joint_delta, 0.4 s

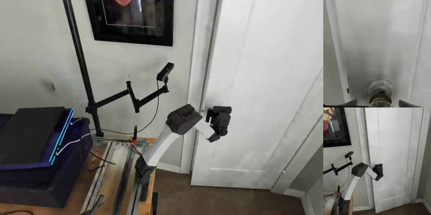R joints 31 129 76 53 -61 0, 406 -382 119, 100 4 0, 4 -100 -1, 74. Camera -514 -141 892, 78 7 -62, 9 -100 0

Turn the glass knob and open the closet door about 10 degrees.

R483491484513487502499
